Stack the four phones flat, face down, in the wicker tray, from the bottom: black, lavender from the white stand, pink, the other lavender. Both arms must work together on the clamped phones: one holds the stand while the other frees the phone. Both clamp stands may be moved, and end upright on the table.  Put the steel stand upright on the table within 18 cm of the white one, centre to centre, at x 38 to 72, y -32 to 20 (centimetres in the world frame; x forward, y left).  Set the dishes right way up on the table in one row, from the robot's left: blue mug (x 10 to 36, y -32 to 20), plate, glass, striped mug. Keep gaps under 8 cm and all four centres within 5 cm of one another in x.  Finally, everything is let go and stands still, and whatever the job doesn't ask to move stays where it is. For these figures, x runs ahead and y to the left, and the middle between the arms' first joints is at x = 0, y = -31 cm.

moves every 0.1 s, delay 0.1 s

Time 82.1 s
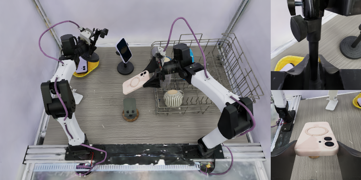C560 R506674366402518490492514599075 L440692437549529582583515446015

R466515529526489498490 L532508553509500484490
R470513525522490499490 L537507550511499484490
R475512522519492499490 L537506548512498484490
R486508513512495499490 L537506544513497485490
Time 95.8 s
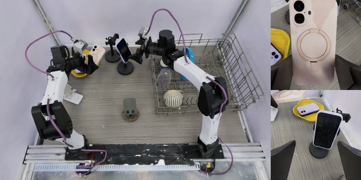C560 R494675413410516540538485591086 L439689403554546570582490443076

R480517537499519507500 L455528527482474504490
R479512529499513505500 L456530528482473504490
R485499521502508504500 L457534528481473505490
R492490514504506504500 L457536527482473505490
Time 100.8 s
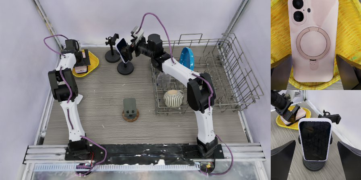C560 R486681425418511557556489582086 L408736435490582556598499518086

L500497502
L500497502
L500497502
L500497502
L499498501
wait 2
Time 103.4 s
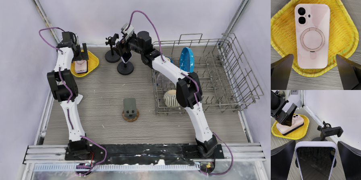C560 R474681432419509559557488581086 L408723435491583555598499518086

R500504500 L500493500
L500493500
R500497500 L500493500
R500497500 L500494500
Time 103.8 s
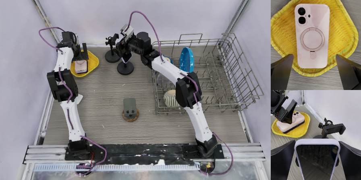C560 R474683432420511558557489581086 L408722435491582556598499518086

R500497500 L499497500
R500497500
R500497500 L500503500
R500497500 L500503500
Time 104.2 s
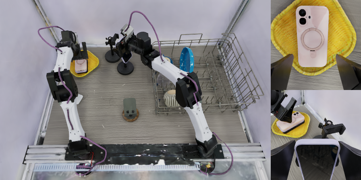C560 R474683432420511558557489581086 L408721435491582557598499518086

L500503500
L500503500
L500503500
L500503500
L500503500
L500503500
R501500500500500500460 L500503500
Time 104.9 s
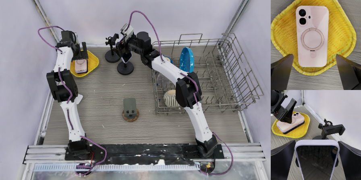C560 R473683432420510558557489581086 L408721435491582557598499518086

R501500500500500500460 L500503500
R501500500500500500460 L500503500
R501500500500500500460 L500502500
R501500500500500500460 L500502500
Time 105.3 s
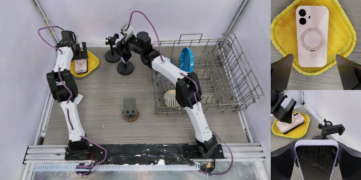C560 R474683432420510559558489581075 L408721435491582557598499518086

R501500500500500500460 L500502500
R501497499499500499490 L511491493504506497495
R502493498497500498490 L522479485508513494495
R503480497497500498490 L535464469512519490488
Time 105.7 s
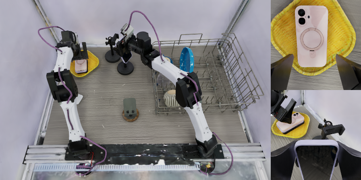C560 R474683432420511559558489581075 L409722434493582556599497516084

R503467495 L541443462517522488491
R504455487501498501490 L544430458523522487485
R506443478504495503490 L544430456524522487490
R507437461506490504490 L543441451524522487485
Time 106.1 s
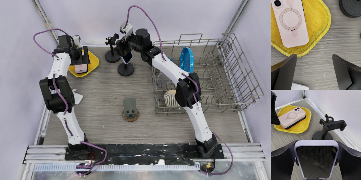C560 R475683431420519557557491582075 L423706417516573566598484494066

R509432443506485503490 L542451449522521486491
R510424427507481504490 L541458446521521486486
R508417420509478506490 L541458445522521486492
R503408419513478509490 L541458443523521487487
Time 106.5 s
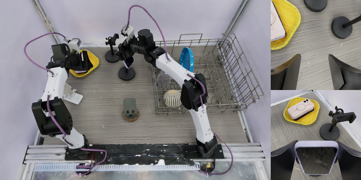C560 R478682419417528548549495587075 L434693402535558573594476474053

R500399421516477511490 L542459441523521488492
R497393423519477513490 L542463438523522488493
R497392424520477515490 L542467436522522489500
R498398424519477515490 L540474433521523489500
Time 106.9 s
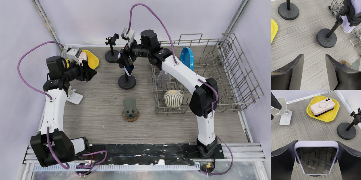C560 R478671399410528532533498594075 L446680382555536576584475451043

R499406422517477514490 L540478431520523490500
R499414421514477513490 L538485429519524491500
R500420419513477512490 L537491428517524492500
R501425416511477512490 L533498433515522495500
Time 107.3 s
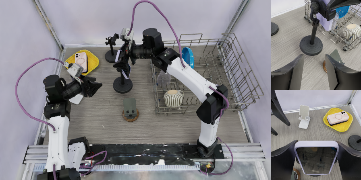C560 R476657381404523516516497599075 L458671360572513568570486430042

R504427414510477512490 L530504438513520496500
R507429414510478513490 L525508458510514498500
R510434413508477513490 L520513476505509498500
R511440422508480513490 L518511496500504498500
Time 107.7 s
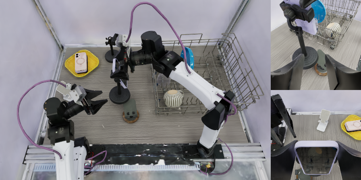C560 R474649360402521498498499600075 L466669341583500556556502417042

R512447432507482512490 L516510509496500497500
R510455454507488511490 L513510514494498497500
R509460472508493511490 L511512515493498498500
R509463484508496511490 L504514516492497498500
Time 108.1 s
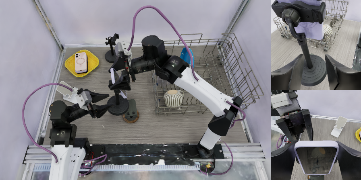C560 R474643344403519484484499599075 L473668337588497548548506412042

R509463488508497511490 L501513515492496499500
R509463488509497512490 L498512513493496499500
R509463488509497512490 L499511511494497499500
R508462488509497512490 L499511510494497499500
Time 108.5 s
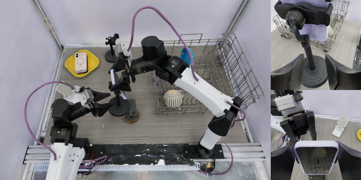C560 R474644343403520484483500599075 L474669338587498548548504413042

R508461489509497512490 L499511509494497499500
R505464491508497512490 L499511508494498499500
R502473495507498509490 L500508505496499499500
R498484500505499506490 L500504502
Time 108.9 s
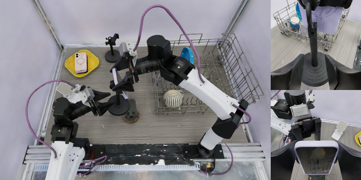C560 R477637340403514482481495598075 L474672341586500550550500414042

R495495504502500503490
R494501506 L500498499
R495502505 L500498499
R495503505
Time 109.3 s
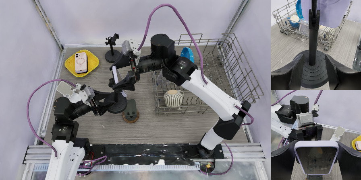C560 R477633339402510481480490598075 L474672341586500551551498414042

R496505505
R496505505
R497504504
R498502502
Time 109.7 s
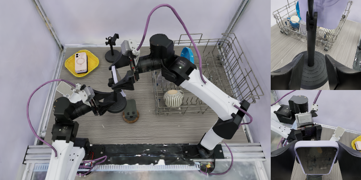C560 R476634340402510481480491598075 L474672341586500551551499414042

hold
R501497500
R501497500
R501498500
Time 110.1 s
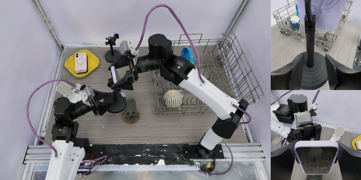C560 R476634341402511481480491598075 L474672341586500551551499414042

hold
hold
hold
hold
